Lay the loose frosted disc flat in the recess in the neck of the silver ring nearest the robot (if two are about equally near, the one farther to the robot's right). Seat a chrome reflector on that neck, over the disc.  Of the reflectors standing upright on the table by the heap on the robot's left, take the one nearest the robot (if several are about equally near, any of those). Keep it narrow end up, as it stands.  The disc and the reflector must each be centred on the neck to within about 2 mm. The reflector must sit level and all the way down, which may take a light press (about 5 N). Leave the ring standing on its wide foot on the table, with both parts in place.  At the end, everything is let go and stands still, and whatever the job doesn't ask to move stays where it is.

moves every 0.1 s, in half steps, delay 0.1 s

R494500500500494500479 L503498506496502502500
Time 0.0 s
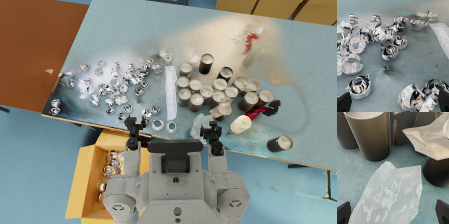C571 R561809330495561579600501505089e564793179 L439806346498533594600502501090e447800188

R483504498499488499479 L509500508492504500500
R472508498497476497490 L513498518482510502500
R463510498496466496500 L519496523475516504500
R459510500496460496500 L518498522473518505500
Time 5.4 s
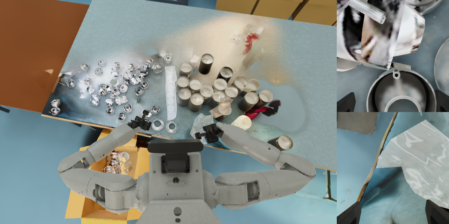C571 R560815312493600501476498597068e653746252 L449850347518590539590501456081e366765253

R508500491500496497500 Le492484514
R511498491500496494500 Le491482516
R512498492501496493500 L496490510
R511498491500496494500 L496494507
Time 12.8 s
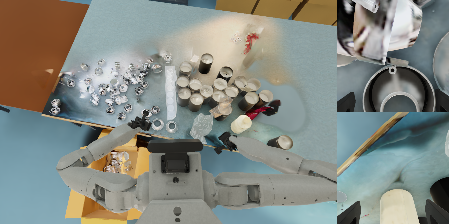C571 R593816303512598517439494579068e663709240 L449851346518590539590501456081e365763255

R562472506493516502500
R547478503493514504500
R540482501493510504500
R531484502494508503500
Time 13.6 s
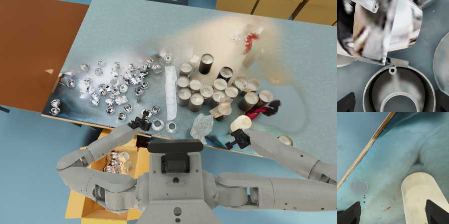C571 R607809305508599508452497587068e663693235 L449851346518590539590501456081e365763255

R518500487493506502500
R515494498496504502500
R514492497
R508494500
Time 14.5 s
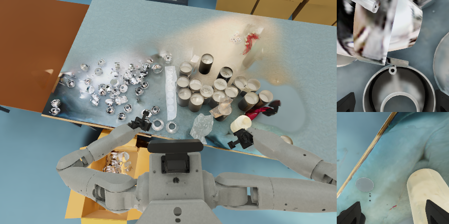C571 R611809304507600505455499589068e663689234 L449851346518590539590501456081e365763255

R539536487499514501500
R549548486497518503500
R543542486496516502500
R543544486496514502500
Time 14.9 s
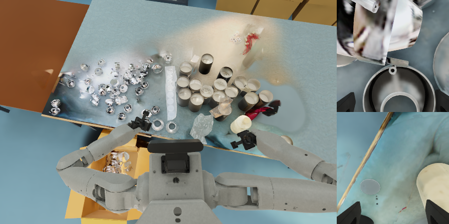C571 R619815302506600504464499593068e663689234 L449851346518590539590501456081e365763255

R546548488499516501500
R551554490497518503500
R550556484496518504500
R548554490499518504500
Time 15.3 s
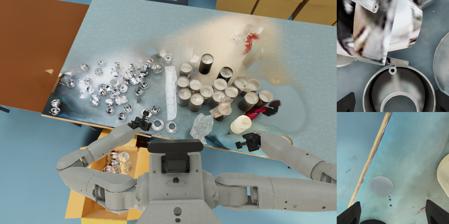C571 R629824301505600502475500597068e663691234 L449851346518590539590501456081e365763255

R551552490497518503500
R548552490496516504500
R541548491497514503500
R532542492499512501500
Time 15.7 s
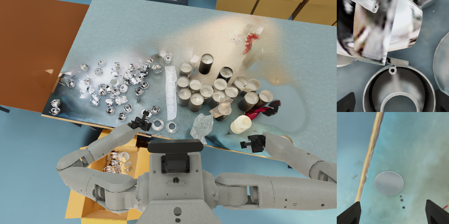C571 R639834299503600500488500599068e664695234 L449851346518590539590501456081e365763255

R522534491497510503500
R508520494497506503500
R507520496
R507522496500504500500
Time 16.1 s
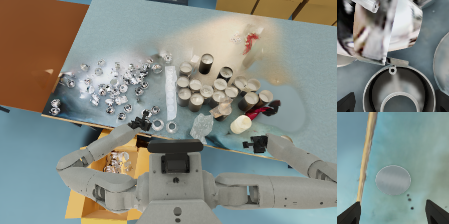C571 R644839299502600499493501600068e664698235 L449851346518590539590501456081e365763255

R507524493
R505520491499504501500
R505518494
R506516497499502501500
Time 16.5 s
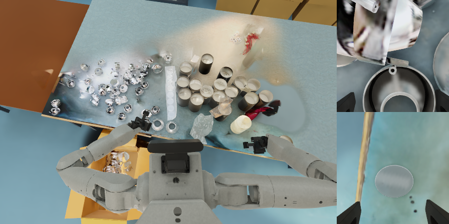C571 R646842298501600499496501600068e664701236 L449851346518590539590501456081e365763255

R498518496
R497518494
R496514493
R496508493
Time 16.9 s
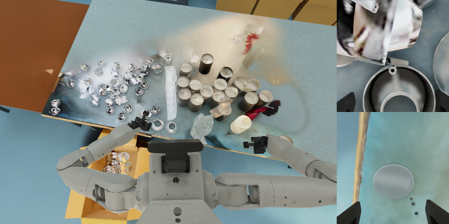C571 R647844299501600499497501600068e664702236 L449851346518590539590501456081e365763255

R497506494
R498504496
R497504497
R497504497
R497504497
R497502497
hold
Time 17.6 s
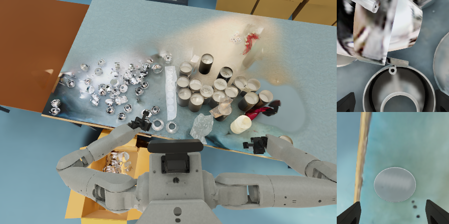C571 R646845298501600499497501600068e664703236 L449851346518590539590501456081e365763255

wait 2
R499512501
R497520503
R496522504
R496518502
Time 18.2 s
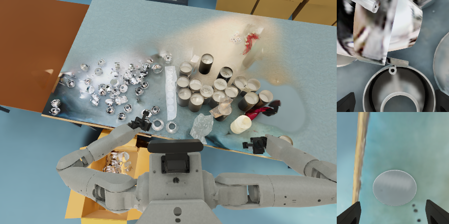C571 R646847298500600499497501600068e664705237 L449851346518590539590501456081e365763255

R500516503
R501516501
R501514501
R500512500
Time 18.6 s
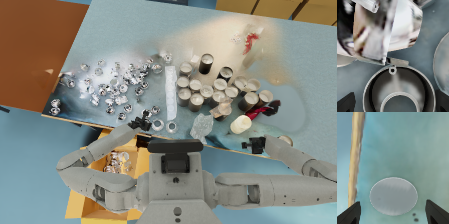C571 R645850299500600499497501600068e664708238 L449851346518590539590501456081e365763255

R501510501
R501506501
hold
hold
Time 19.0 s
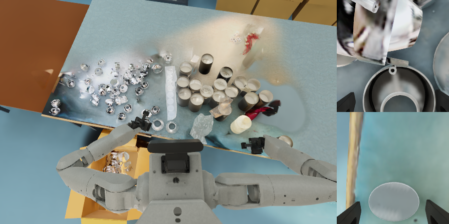C571 R645852299500600499497501600068e664709238 L449851346518590539590501456081e365763255

hold
R501504501 L504500498
R503510503 L508500500
R501510501500502500496 L508500500499500499495
R499510499 L504500498499500499495
R497506497500500500491 L503500500500500500482
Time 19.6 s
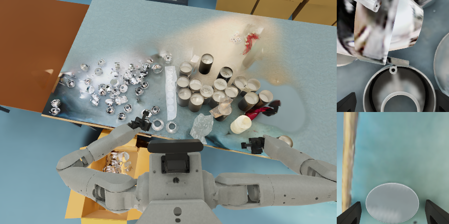C571 R646853299500600499497501600066e663710238 L449851346518591539590501456078e365763255

R497506500500500500494 L503500500500500500485e495488512
R496506502501500501492 L503500500501500499493e495486514
R496506502501500501495 L500498503500500500495
R496506502501500501493 L499500501500500500495
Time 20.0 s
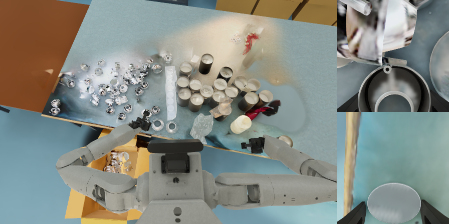C571 R646853299501600498497502600056e663710238 L450850346518590539590501456067e365762257

R496506502 L501502499500500500495
R496506502 L500502497500500500505
R497506503
R496506502501500501507
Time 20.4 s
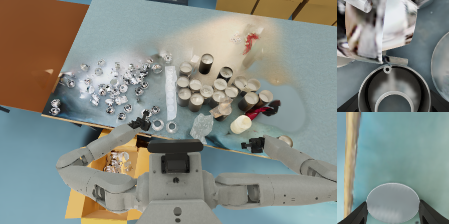C571 R646853298500600498497502600053e663710238 L450851346518590539590501456067e365762257

R496506502
R496506502
R496506502
R496506502
R496506502
R496506502
R496506502
R496506502
R496506502
R497506503
R496498502 L497496497
R496488502 L496494493
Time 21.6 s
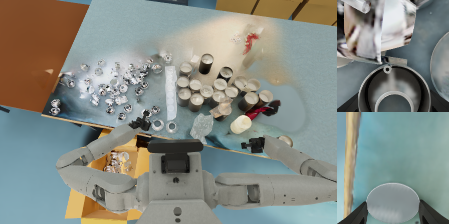C571 R646853298500600498497502600053e663710238 L450851346518590539590501456067e364762257

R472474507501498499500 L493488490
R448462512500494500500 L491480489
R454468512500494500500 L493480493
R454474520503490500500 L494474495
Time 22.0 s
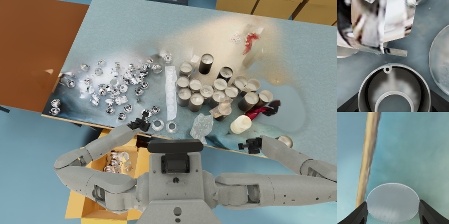C571 R638850297499600497494503600053e664709238 L449849343519590538590500456067e363760256

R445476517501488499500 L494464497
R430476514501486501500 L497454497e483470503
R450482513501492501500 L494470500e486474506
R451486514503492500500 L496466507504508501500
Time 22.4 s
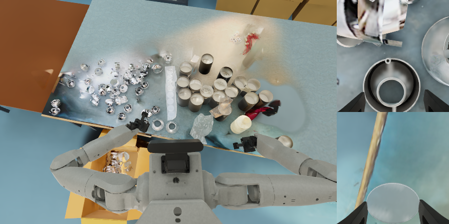C571 R628846299500600497486503599053e664709238 L449844340519591537590499456060e360756255

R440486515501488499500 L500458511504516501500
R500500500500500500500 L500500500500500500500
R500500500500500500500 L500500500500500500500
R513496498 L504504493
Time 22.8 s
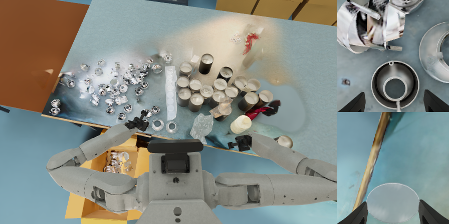C571 R621845301500600498482502598053e663712239 L448839342520590538588500453060e358753256

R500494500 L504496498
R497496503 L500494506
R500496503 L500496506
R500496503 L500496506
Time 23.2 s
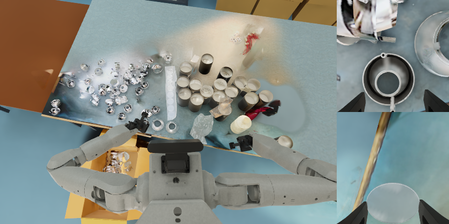C571 R623845300502600497482503598053e663711239 L449841339521591535587499451060e359753256

R485496508500498500500 L500504514503500500523
R466494510500494500500 L501516523501500501523
R445492515501488501500 L504524520500500500513
R427492525501486501500 L502530515
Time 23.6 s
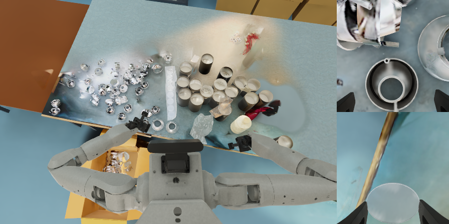C571 R620844300503600496479504598053e663713240 L448842342520591536587500451082e359754256

R429492527501488501500 L503528508
R427490528503486503500 L500524503
R427490525501486501500 L503518503e503498511
R425490528501486501500 L503514500e500496511
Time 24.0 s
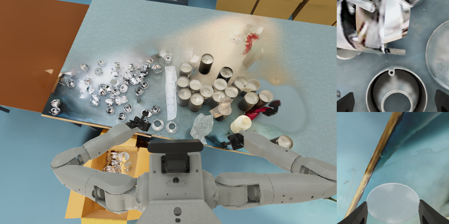C571 R607843304503600497470504595053e662720243 L449847343520591536587500451083e361757258

R444492522503490503500 L500506506
R444492522503490503500 L500498511
R440492521500488500500 L500502506
R427490528503486500500 L501506501
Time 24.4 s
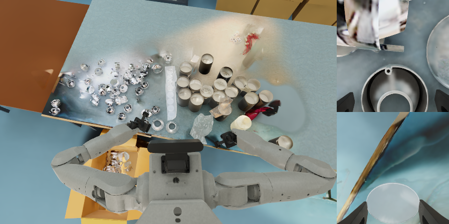C571 R596842306502600496462504592053e660728246 L449849343520591536587500451083e361756259

R439492525503490503500 L501504501
R441490522502490504500
R439490522501488501500
R429488529503486500500 Le497490509
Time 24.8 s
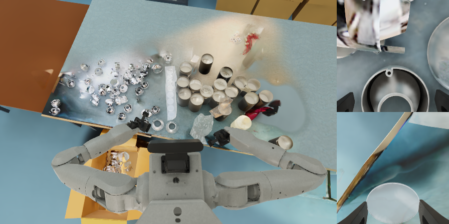C571 R584840310502600497455504589053e657736250 L449849343520591536587500451083e362756259

R440492521503490503500 Le496490510
R440492521503490503500 L497496506
R441492522500488500500 L496496507
R429490529501486501500e464562530 L500502497
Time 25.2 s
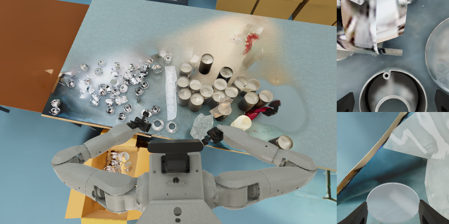C571 R573839313503600497448504585053e653744255 L449849344521591536587500451083e362756260

R439492525503490503500e471548519 L500504497
R441496513500490503500
R441500508497488500500
R427494522501486501500
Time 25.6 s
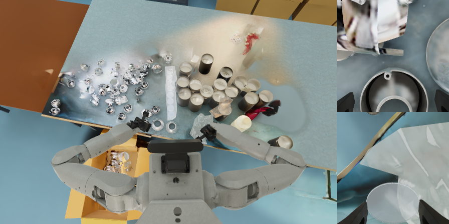C571 R562838317503600497441504581053e647753261 L449849344521591536587500451083e362756260

R440492526504490504500
R443490523503488503500
R441492522501486499500 Le497490509
R430492531503486500500 Le497490509
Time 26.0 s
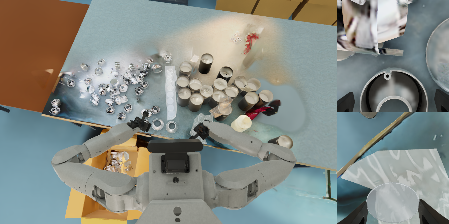C571 R551837320502600498435503576053e641760267 L449849343521591536587500451083e361755261

R439492522502490504500 L499494504
R443492518500490503500 L499496504
R443494520500488500500 L500504494
R433494528501486499500 L500502494
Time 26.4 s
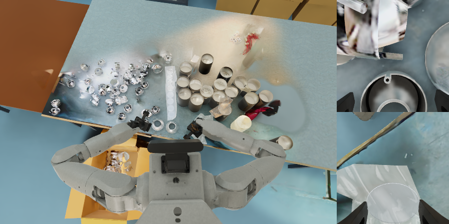C571 R540836323502600498429503571053e633767274 L450849344521591536587499451083e361755262

R439490522503488503500
R441490519501488501500
R441494522500488500500e458508551
R430494528503486500500e448506561
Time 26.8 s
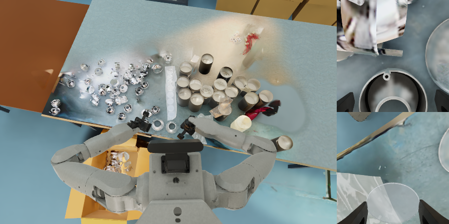C571 R528835326502600498424503564053e624771281 L449849344521591536587499451083e361755262

R442484528503490503500
R443484526503490503500
R439490522501488501500
R433494525500486500500e445498556 Le497492509
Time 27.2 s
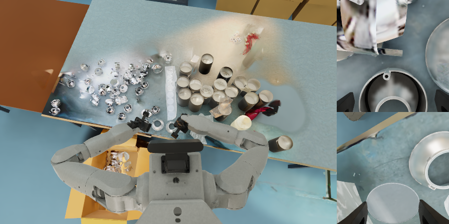C571 R517834330501600499419502558053e616773290 L449849344521591536587499451083e361754262

R444492519501488501500e459488552 Le497490509
R453490521501490501500 L500496506
R460492525503492500500 L500498506
R465502517500494500500
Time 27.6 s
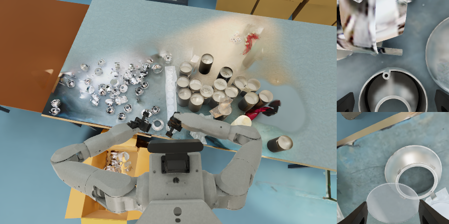C571 R506834333501600499414502551053e608772298 L449849344521591536587500451083e361754263

R465500511501494501500e474488531 L501502496
R476500505e487482529
R489500509
R493504516
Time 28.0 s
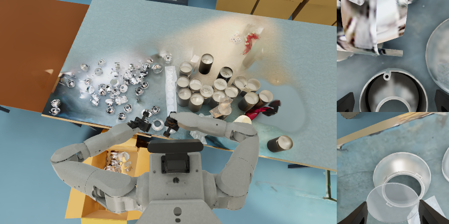C571 R501836333502600498412502547053e604771302 L449849344521591536587500451083e361753263

R495510509
R493512504500498500500e493490513
R492508503e495486517
R497506506
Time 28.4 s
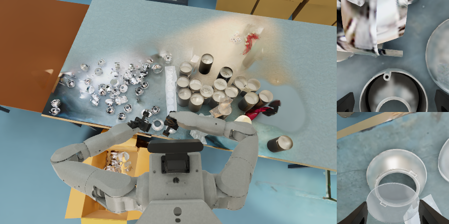C571 R501838334502600499412502547053e603771303 L449849344521591536587500451083e361753263

R497506509
R499504507
hold
hold
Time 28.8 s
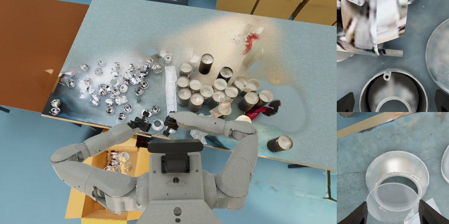C571 R501839335502600499412502547053e602770304 L449849344521591536587500451083e361753263

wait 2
R499504507 L497506497
R498506511 L496510496
R499504510 L497510494
R499506504 L497508497500500500495
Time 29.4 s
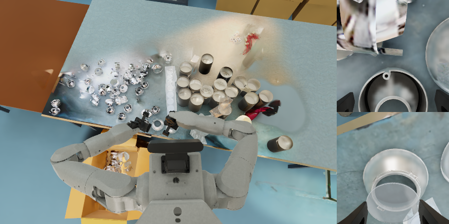C571 R500840336502600499412502548053e602770304 L449850344521591537587500451083e361753263

R499510501 L499504499500500500495
R499516501e499494507 L499506499
R500512500e500492508 L500506497
R503504500 L500504497500502500483
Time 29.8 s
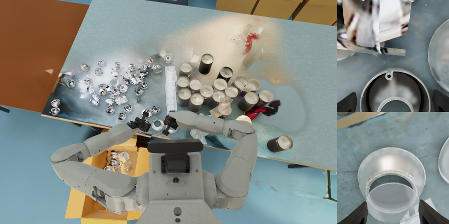C571 R500842337501600499412501548053e601770305 L449850344521591537587500451078e361753263

L503502497500502500483
R500496503 L501502499500500500492
R500496503 L501502499500500500495
L500502500500500500495
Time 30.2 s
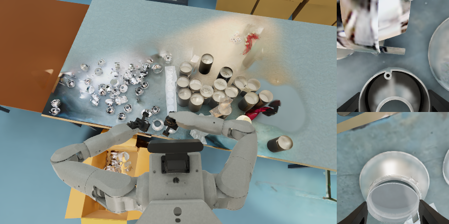C571 R500843336502600499412502547053e601769305 L449850344521591537587500451067e361753263

L500502500500500500495
L499502499500500500505
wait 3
R500506500
R500512503
R501512501
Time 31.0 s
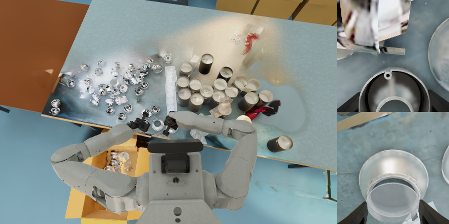C571 R500843337502600499412502548053e601769305 L449850344521590537587500451067e361753263

R499508499
R498504496
R497502497
hold
R497502497
R499502499
